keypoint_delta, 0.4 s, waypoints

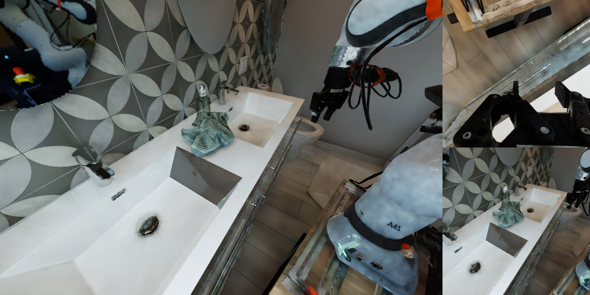R 354 284 494, -5 100 -9, -93 -8 -36, 58. Camera 446, 0 65 76, 100 0 0

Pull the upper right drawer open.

R590604590412499500462480550
